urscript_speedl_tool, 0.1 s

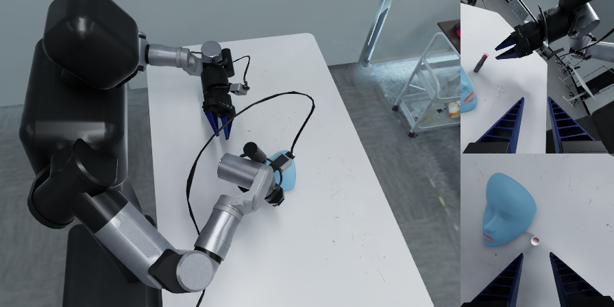R 132 1029 554, 36 87 35, 69 1 -72, 44. L -20 942 708, 17 15 -97, -67 -71 -23, 41. Camera 1144, 0 83 56, 100 0 0

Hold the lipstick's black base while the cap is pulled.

speedl(in_tool([-0.012, 0.003, -0.092, 0.00, -0.02, 0.02]), a=5) # right
rq_move(144) # right
speedl(in_tool([0.000, 0.000, 0.000, 0.00, 0.00, 0.00]), a=5) # left
rq_move(151) # left
